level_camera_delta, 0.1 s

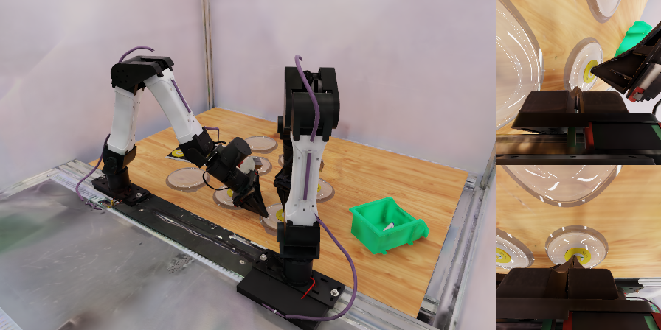R 108 591 826, 7 99 10, 80 0 -60, 0. L 44 599 815, 75 66 0, 64 -73 -23, 0. Camera 621, 0 49 87, 100 0 0

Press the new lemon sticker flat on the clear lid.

R498475515510500502501 L515473497497500491500
